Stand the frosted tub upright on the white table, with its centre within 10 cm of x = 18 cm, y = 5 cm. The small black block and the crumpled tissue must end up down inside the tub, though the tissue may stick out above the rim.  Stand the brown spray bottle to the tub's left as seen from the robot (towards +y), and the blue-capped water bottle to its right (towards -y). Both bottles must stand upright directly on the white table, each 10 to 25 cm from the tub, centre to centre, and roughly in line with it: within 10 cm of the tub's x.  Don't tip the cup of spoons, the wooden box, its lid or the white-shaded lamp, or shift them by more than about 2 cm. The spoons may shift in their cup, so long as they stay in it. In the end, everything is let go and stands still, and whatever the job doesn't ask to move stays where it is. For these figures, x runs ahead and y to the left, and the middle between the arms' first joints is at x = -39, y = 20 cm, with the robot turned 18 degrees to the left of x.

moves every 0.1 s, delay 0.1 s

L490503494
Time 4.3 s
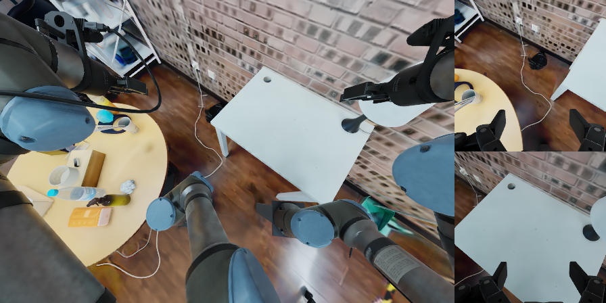C571 R595586318503587549600500492087 L426584330500587550600504492087

L481506488498500500500
L464512476496500500500
L456515470495500500500
L445518463495500500495
L443520461494500500495
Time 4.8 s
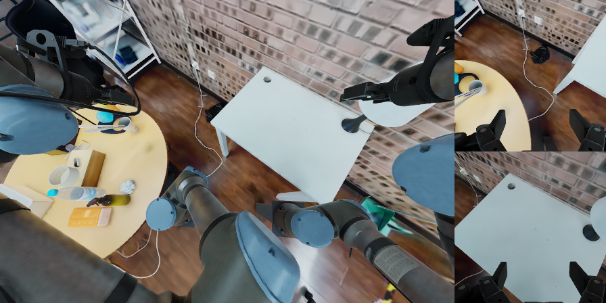C571 R595586318503587549600500492087 L413588321500589545600504492087

L440521458492500500489
L440521458491500500493
L440522458491500500486
L440521458491500500492
L441522458491500500486
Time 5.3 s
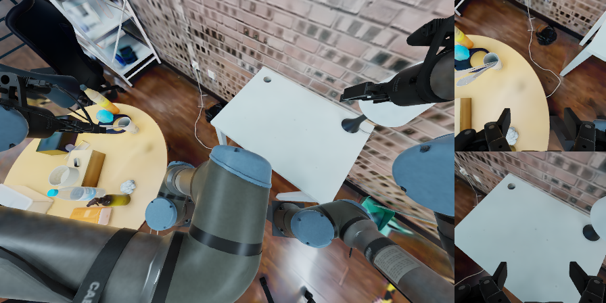C571 R595586318503587549600500492087 L386598302500594534600503492072

L440522458491500500493
L440521458491500501489
L440521458490500500494
L440521458490500500494
L440521458491500500500
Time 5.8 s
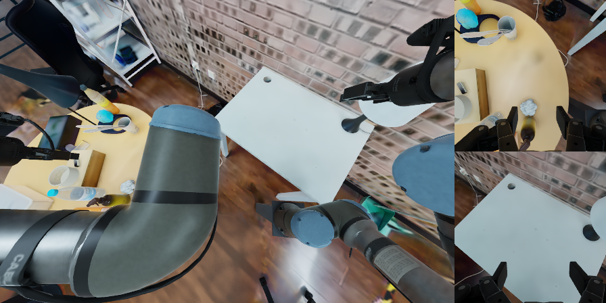C571 R595586318503587549600500492087 L359608283500598519600501491056

L440521457492500501500
L440521457492500501500
L441521457492500500500
L441521458493500500500
L449519462494500500500
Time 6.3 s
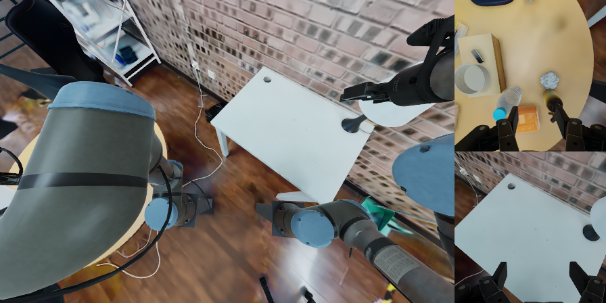C571 R595586318503587549600500492087 L332618263500600506600500491055

L455516467495500501500
L470511477497500500500
L478508484
L490503493
L495501497
